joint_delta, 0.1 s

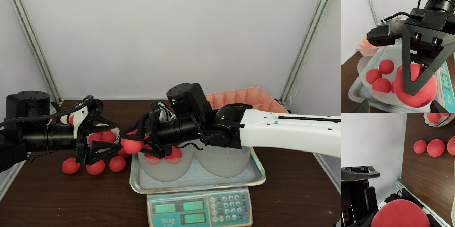R joints 62 105 88 -10 -17 72, 218 107 253, 16 89 -43, 11 -44 -89, 54. L joints -32 55 46 -13 35 21, 220 151 269, 34 -89 -31, -94 -32 -11, 71. Camera -162 14 657, 77 -1 -64, -1 -100 0

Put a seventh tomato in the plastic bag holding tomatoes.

R465516647236529247497 L566586570339478517501
